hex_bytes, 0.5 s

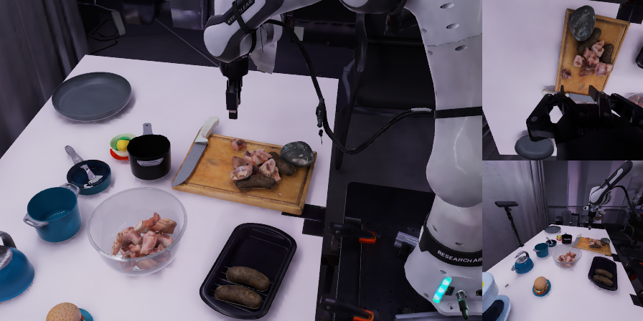R -18 808 1124, 0 100 -2, -11 -1 -99, 64. Camera 970, 0 66 75, 100 0 0

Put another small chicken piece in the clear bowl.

84779AAA080880A813485
